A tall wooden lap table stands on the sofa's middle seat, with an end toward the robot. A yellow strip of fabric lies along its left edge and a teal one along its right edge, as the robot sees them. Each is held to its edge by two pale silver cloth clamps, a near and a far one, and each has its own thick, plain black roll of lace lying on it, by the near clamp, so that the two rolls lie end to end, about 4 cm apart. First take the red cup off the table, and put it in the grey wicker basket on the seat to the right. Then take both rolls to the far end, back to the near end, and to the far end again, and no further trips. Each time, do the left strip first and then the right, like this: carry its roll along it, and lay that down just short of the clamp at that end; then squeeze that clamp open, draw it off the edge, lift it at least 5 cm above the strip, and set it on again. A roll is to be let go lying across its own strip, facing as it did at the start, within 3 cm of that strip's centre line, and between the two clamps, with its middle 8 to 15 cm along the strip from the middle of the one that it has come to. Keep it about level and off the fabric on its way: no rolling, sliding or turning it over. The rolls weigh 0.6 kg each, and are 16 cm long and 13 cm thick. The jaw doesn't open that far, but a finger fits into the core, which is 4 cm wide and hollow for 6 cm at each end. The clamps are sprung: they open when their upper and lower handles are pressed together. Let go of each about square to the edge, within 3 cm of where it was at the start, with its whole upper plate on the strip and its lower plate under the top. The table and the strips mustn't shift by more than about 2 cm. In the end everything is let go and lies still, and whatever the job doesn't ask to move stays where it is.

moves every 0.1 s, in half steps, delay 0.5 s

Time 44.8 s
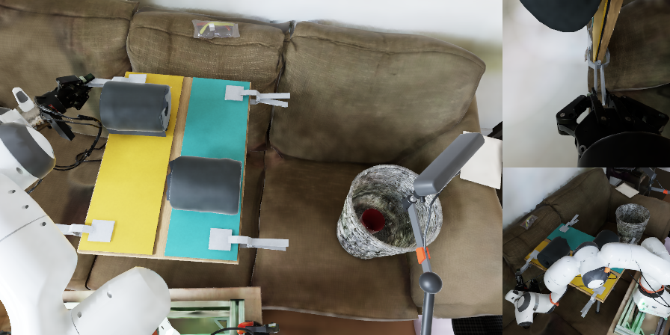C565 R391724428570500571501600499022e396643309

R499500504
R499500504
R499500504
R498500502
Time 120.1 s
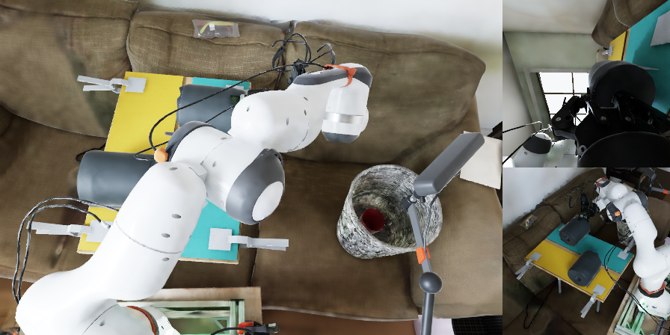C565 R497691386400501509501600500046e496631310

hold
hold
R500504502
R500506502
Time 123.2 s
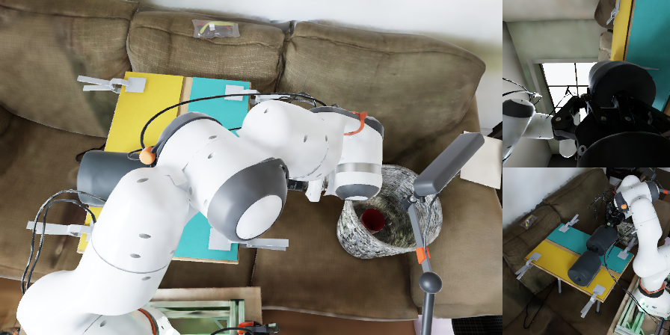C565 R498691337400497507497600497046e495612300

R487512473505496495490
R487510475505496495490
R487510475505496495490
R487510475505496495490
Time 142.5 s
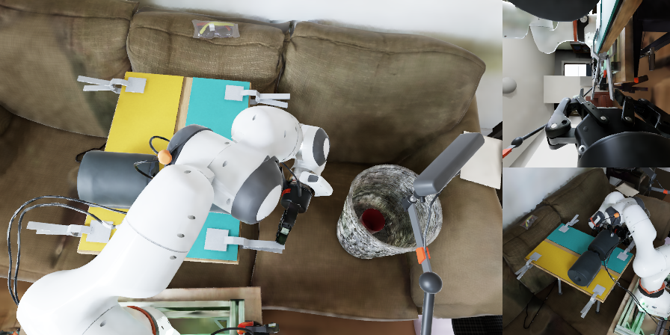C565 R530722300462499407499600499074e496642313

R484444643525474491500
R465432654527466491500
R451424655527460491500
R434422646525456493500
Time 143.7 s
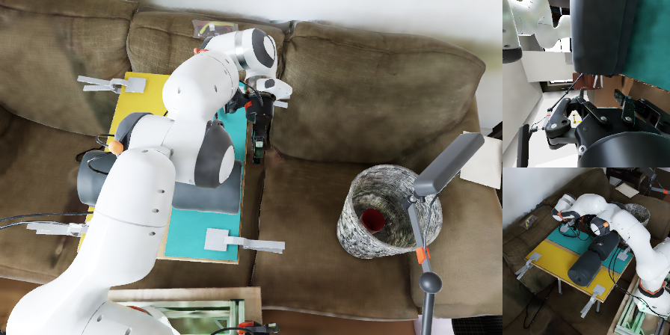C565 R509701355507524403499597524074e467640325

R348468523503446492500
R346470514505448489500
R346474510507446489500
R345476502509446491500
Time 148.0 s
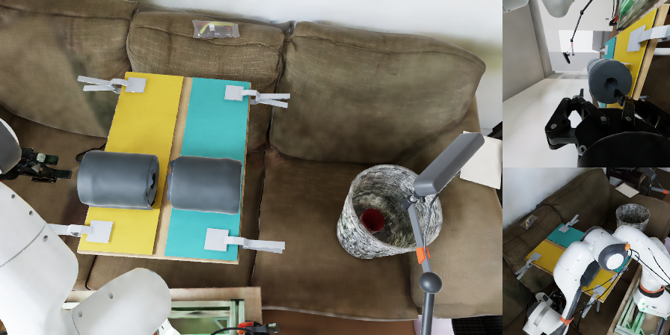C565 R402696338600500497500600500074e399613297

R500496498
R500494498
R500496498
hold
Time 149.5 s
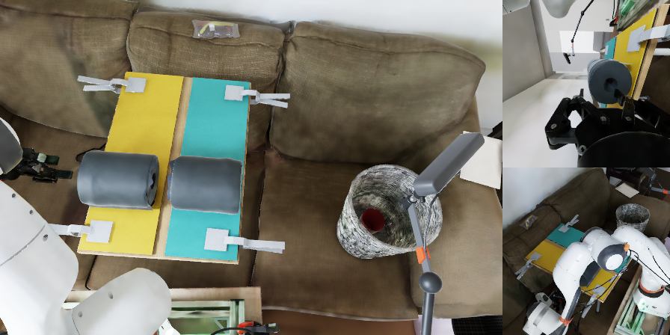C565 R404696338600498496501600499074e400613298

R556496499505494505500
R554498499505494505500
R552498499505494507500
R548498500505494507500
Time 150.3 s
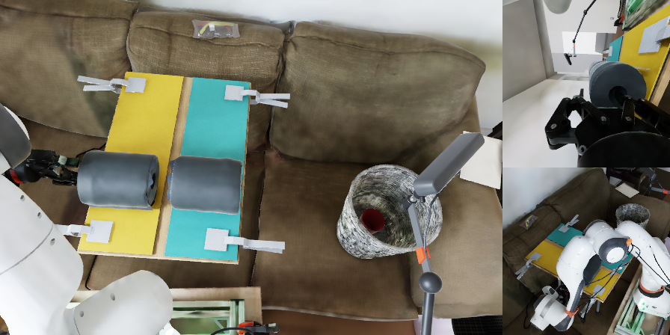C565 R416696336600497495503600498074e405608298

R518500502505494507500
R518500502505494507460
R518498502505494507460
R516496500503496506460
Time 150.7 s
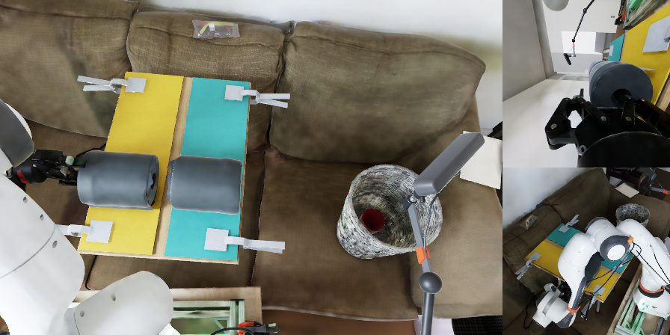C565 R419695336600497495503600498074e406606298

R514496498502498502460
R508498497500498502460
R506500497500500500460
R504484499500500498460
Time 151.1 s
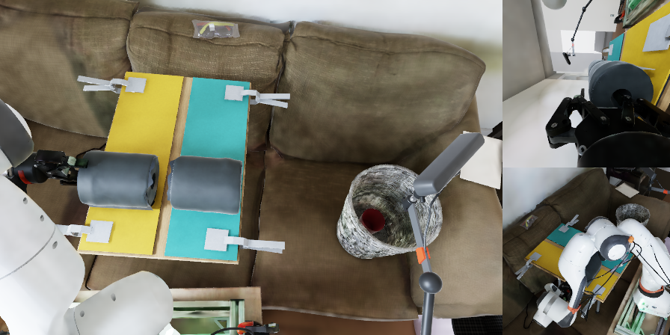C565 R419696337600499496501600499061e407605297

R502470502500500498460
R502458502
R500446502
R498450502
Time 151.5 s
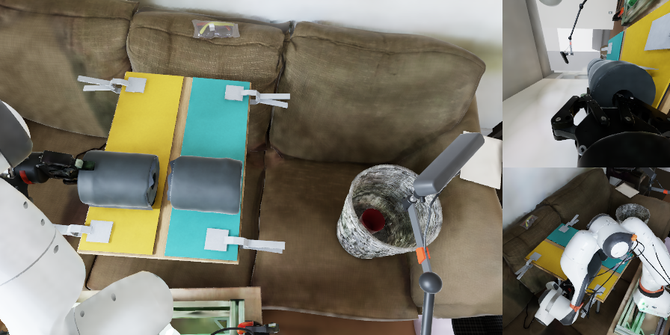C565 R421695336600501498499600500046e408602296

R496456502
R496464501495502495490
R496470501495502495490
R496472501495502493490
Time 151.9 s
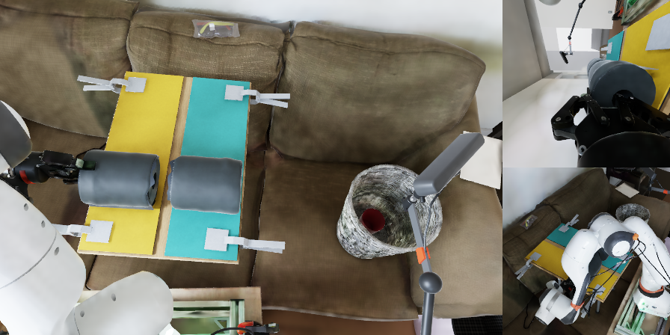C565 R421694337600502498498600501046e409601295

R496474501495502493490
R494476501497500494490
R492484501
R492490501
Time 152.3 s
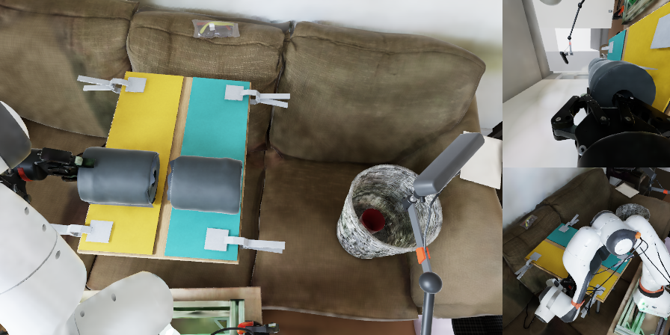C565 R422692337600503498497600502046e410599294

R492496501
R494500503
R496502502
R496504501
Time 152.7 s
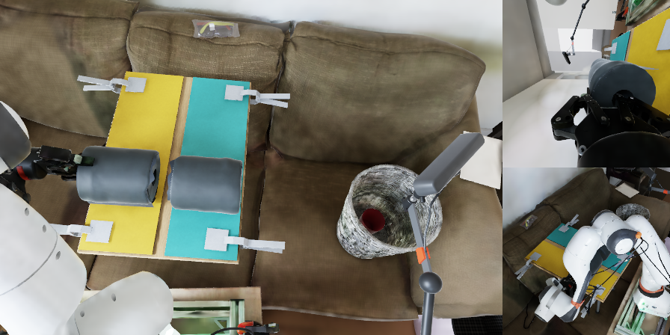C565 R422689337600500498500600500046e410599293

R498504500
R498504500
hold
hold
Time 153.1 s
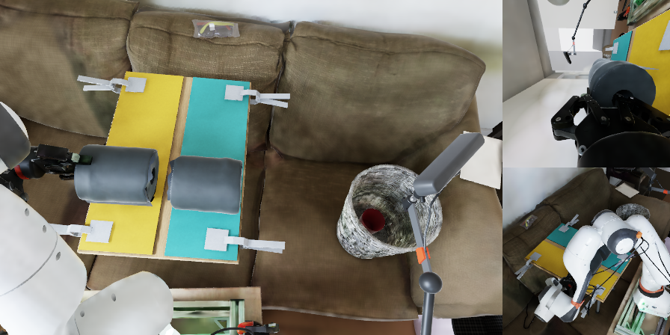C565 R421688337600500498500600500046e410599293

hold
R500502516
R500502532
R503498568
R506498598
R508496628
R511498646
R510502658
R509506662
R505514653
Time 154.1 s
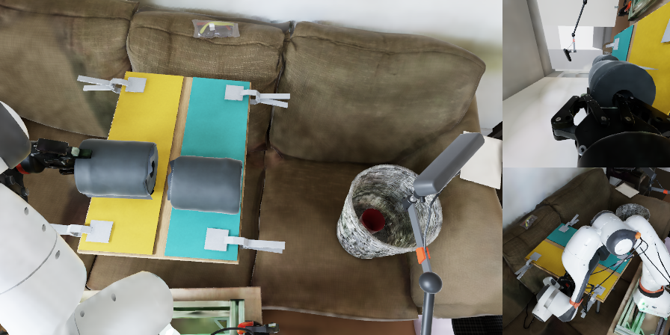C565 R421687347600500500500600500046e410601296

R502520643
R499530621
R500538607
R498550579
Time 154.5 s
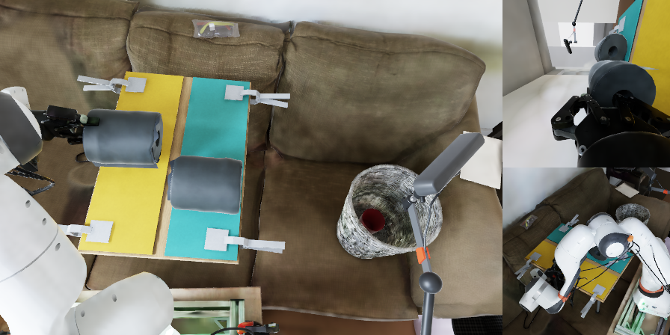C565 R423684366600500500500600501046e409607301

R499558559
R499558538
R500556528
R503544522
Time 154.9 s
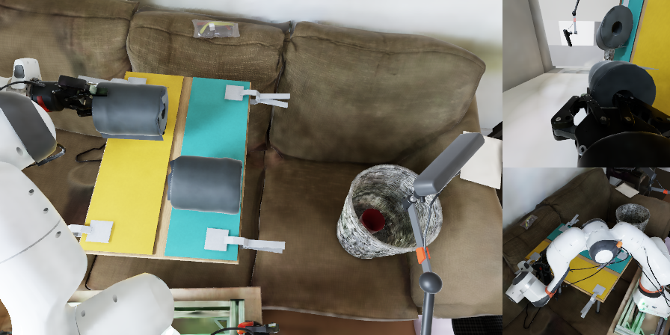C565 R423685385600499499501600500046e407617307

R504534518
R504524518
R504516516
R506512515
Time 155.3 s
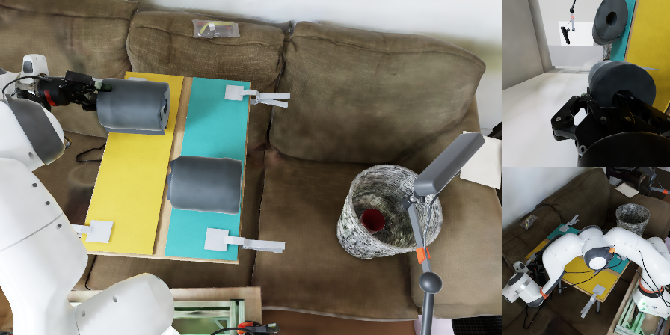C565 R423692390600499497501600500046e406626311

R506510515
R506510513
R506510513
R506510513
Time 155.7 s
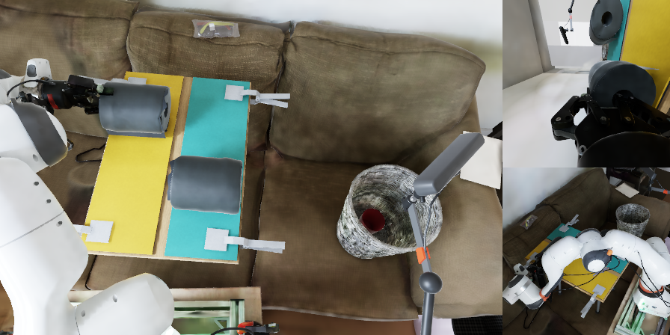C565 R423695390600499497501600499046e405629312

R505510511
R503510510
R503508508
R503508506
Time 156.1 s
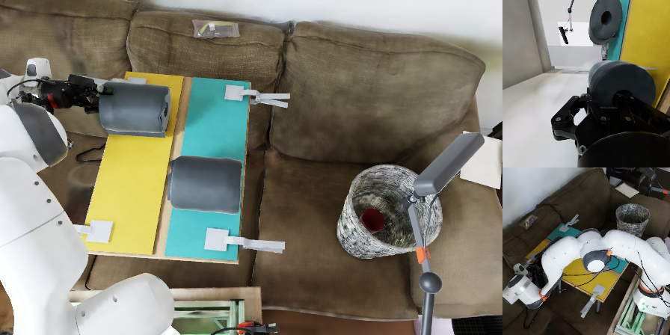C565 R423695391600499497501600500046e405630312

R503508506
R501508504
R501508504
R501508504500496502528
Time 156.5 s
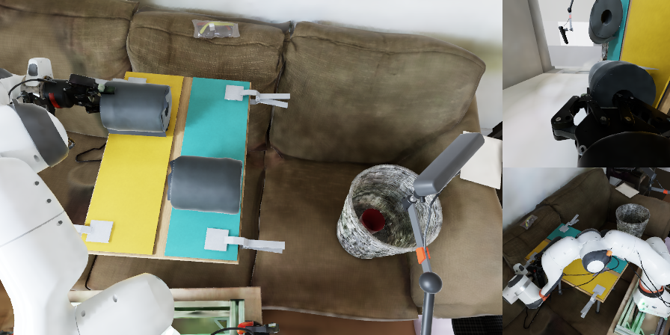C565 R423696391600499497501600500046e405630312

R501508504500498502528
R501508504500498502528
R499506494498500502520
R483506490498500500511
R468504488
R442502489498498500500
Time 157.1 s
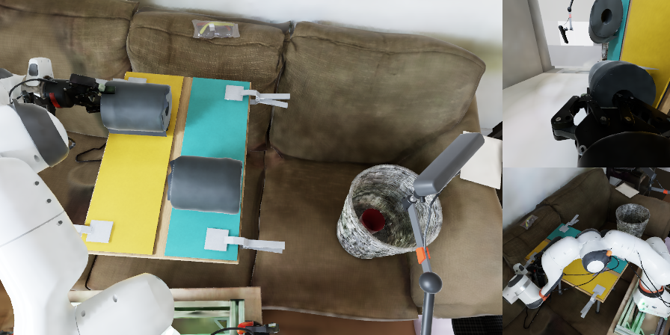C565 R423696393600499499501600500053e405630312

R418498490
R399504495498492500500
R389508498498488500500
R379534517500472500500
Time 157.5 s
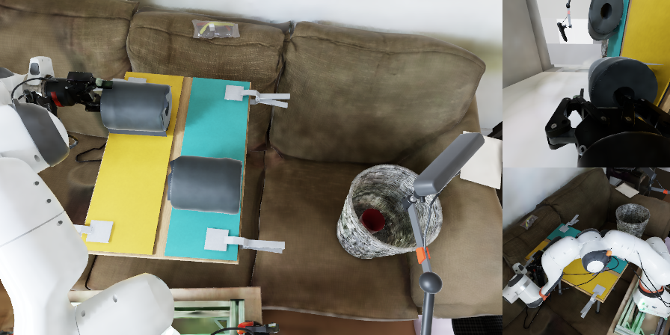C565 R423696393600500500500600501073e404631312

R373556534502460500500
R380584558502446500500
R392600570502436498500
R409606574499432496500
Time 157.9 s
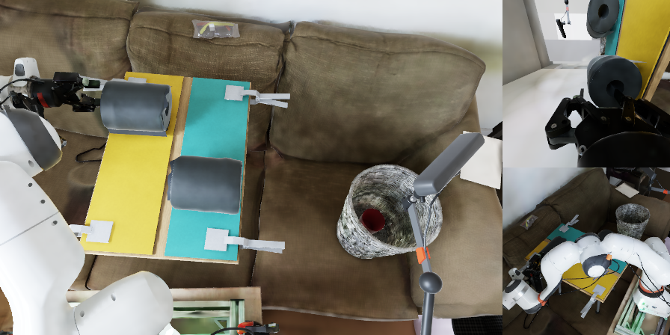C565 R411697394600501506499600501073e400635310

R423604572501430494500
R443586560501438496500
R456568548499446496500
R476540533500464498500
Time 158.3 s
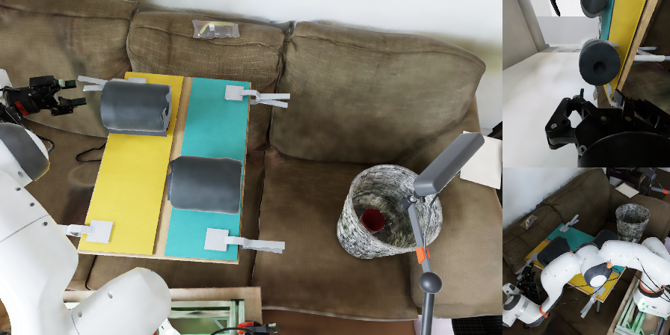C565 R390709404592502538498600501073e394642307

R491520523500476500500
R499506508502488502500
R502500500502494504500
R503496492
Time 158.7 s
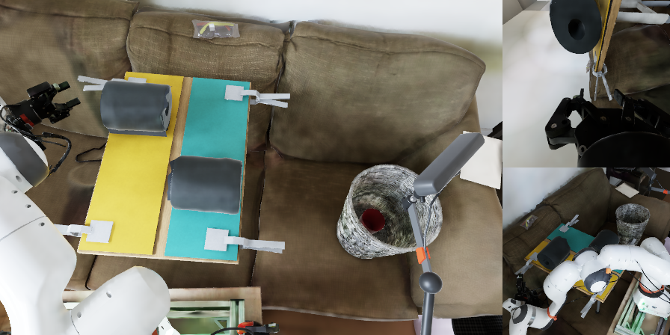C565 R381723415577500564501600499073e392645306

R503496490
R505494489
R505494489
R503494492
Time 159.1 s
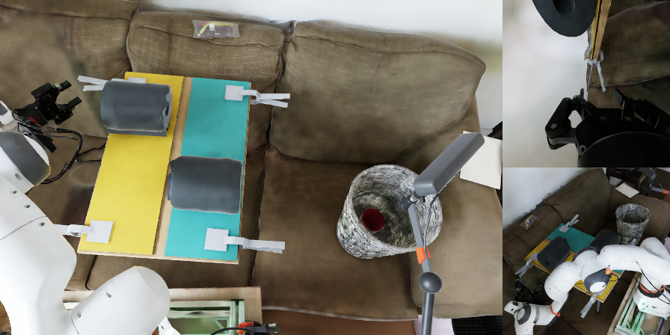C565 R379726419570499571502600499073e393646306

R501492492
R501492494
R501496496
hold
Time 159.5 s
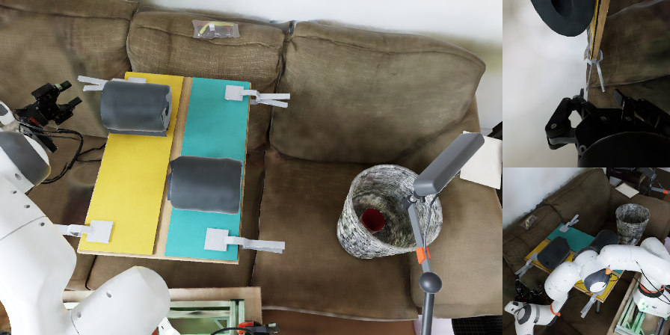C565 R379726418570500571501600500073e393645306

hold
hold
hold
hold
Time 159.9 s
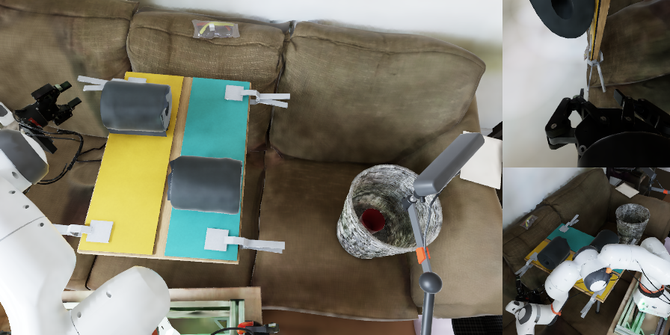C565 R379725417570500572500600500073e393643306

hold
R509502511
R521500522
R535500538
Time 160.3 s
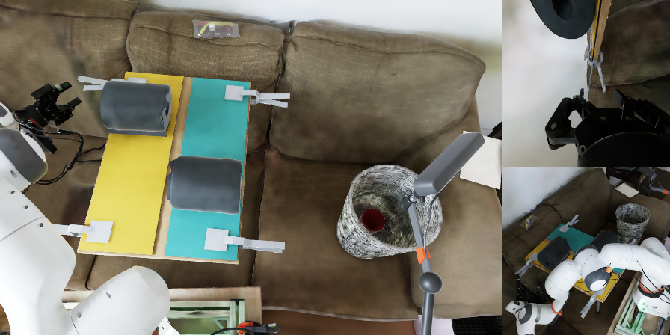C565 R380725417570500572500600500073e393643306

R545502549500500500500
R547502550
R541502549
R529502541
R518500534
R507500523
R500500518
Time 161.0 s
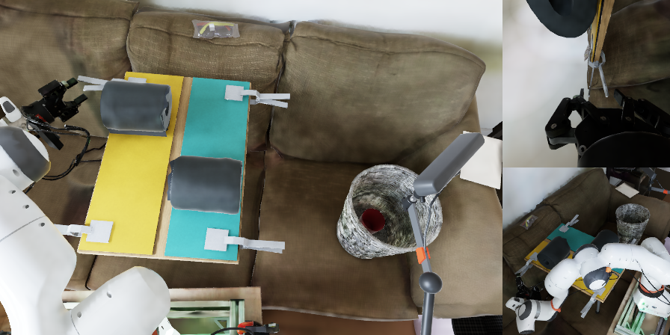C565 R386725422570499571501600500073e395643308

R496500513
R496502513
R496500513500498502460
R496500513500498502460
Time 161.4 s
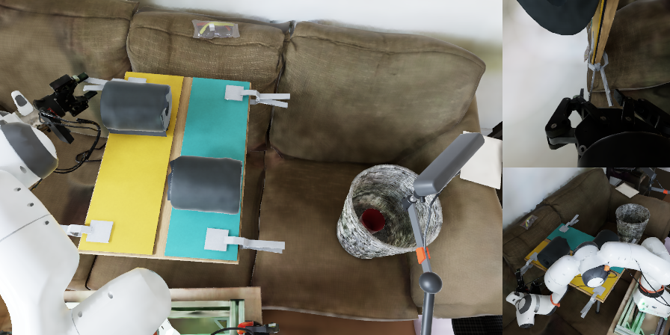C565 R391725427570500571501600500073e397643309

R497502510500498502460
R499504506500500500460
R501502504500500500460
R500500502500500500460
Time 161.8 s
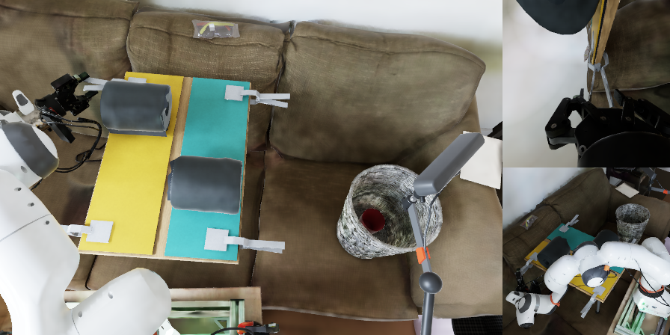C565 R390725427570500572501600500070e397643310

R498502500500500500467
R498502500500500498475
R484500498500500498477
R469500498500498498477
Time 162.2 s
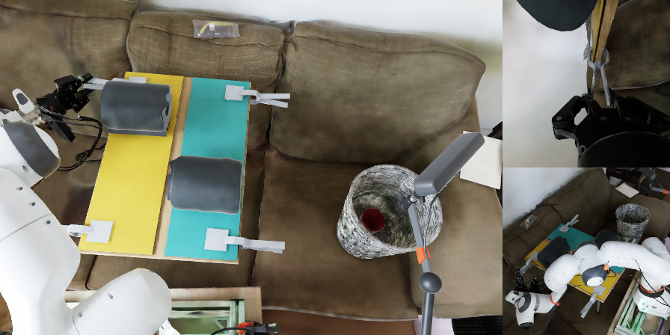C565 R390725428569500572500600500033e397643310

R435498498500498498477
R409494498499496496490
R387492496499496494490
R380494493501496494490
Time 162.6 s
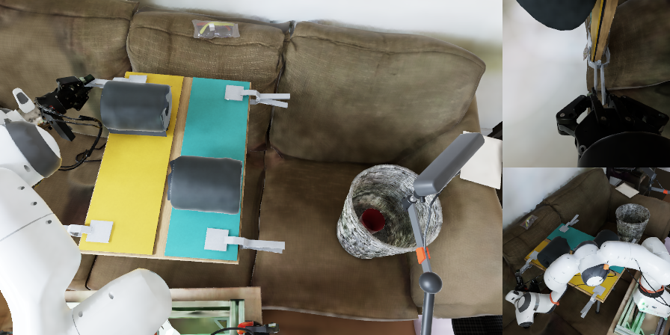C565 R390725428569501572499600500022e397643310

R392496494501500494490
R408498492501502494490
R433486492501504494490
R451472492499506494490
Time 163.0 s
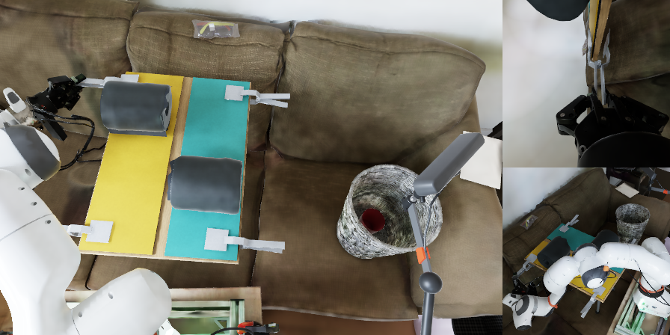C565 R379725429566503575497600499022e395647309

R477434493499506496490
R495398491498506496490
R510378487498506496490
R520366481496506497490
